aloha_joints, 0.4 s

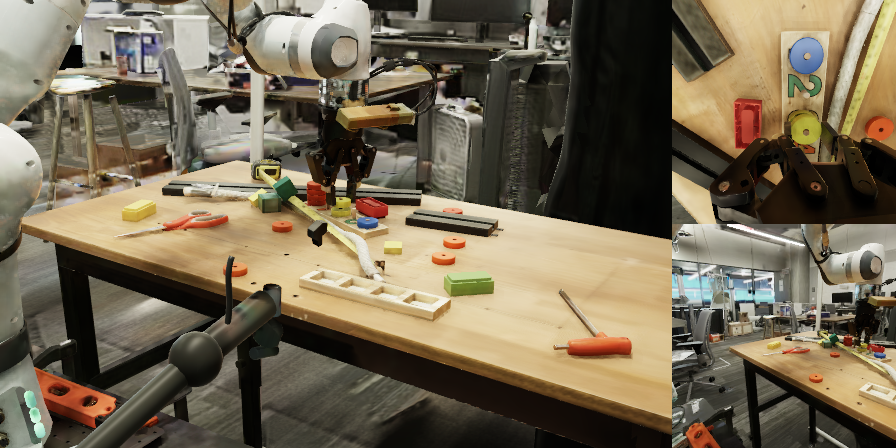R joints -6 35 5 -88 -2 122 -70, 700 -26 45, -1 0 -100, -93 37 1, 35. Camera -446 -809 437, 78 54 -30, 57 -82 0
[-0.112, 0.611, 0.089, -1.538, -0.040, 2.128, -1.217, 0.43]

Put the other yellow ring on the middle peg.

[-0.111, 0.616, 0.088, -1.555, -0.041, 2.152, -1.217, 0.14]
